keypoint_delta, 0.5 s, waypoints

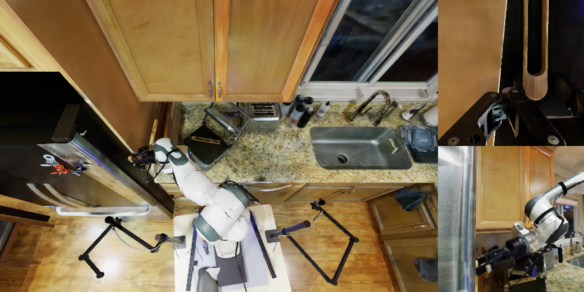R -482 1032 460, -97 26 1, 1 9 -100, 40. Camera 1436, 0 89 47, 100 0 0

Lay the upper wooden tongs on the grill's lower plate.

R493503502501502499499501508
